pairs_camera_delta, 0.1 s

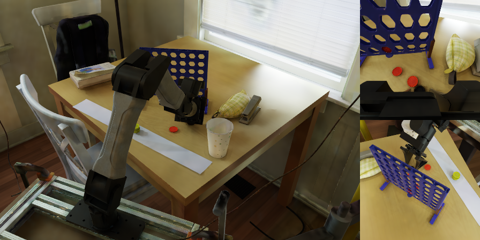R 43 5 1212, 19 2 98, 97 13 -19, 53. Camera 726, 0 -81 -59

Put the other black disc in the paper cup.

position x=-1 y=+2 z=+2 rotation rx=+0.4 ry=+0.0 rz=+0.5 grip=-1
